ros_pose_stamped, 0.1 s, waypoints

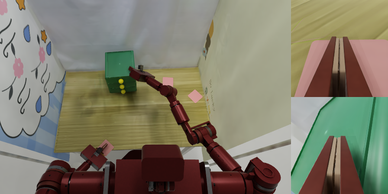R 651 128 232, 66 68 -31, 30 -62 -73, 0. L 222 286 18, 73 -51 -46, -61 -79 -9, 0. Camera -1 53 1313, 40 -1 -92, 0 -100 1
right_pose: {position: {x: 0.6511, y: 0.1282, z: 0.2321}, orientation: {x: -0.809, y: 0.028, z: -0.392, w: 0.437}}
right_gripper: {position: 0.0000}
left_pose: {position: {x: 0.2218, y: 0.2865, z: 0.0180}, orientation: {x: 0.800, y: -0.298, z: 0.504, w: 0.130}}
left_gripper: {position: 0.0000}

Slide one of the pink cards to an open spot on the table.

right_pose: {position: {x: 0.6509, y: 0.1276, z: 0.2296}, orientation: {x: -0.809, y: 0.027, z: -0.394, w: 0.436}}
left_pose: {position: {x: 0.2219, y: 0.2868, z: 0.0454}, orientation: {x: 0.800, y: -0.298, z: 0.504, w: 0.130}}
